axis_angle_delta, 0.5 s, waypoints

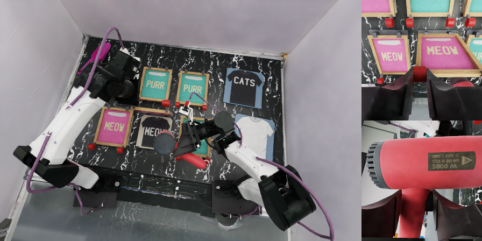R 127 -29 220, -36 93 -2, 24 8 -97, 54. L 310 140 227, 40 -3 -92, -8 -100 0, 20. Camera 38 -43 856, 30 0 -95, 4 -100 1

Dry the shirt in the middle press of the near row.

right position: 0.0 1.0 0.1; rotation: 0.39 -0.89 -0.24 5.1; gripper: 3.5
left position: 0.0 0.0 0.0; gripper: 1.7
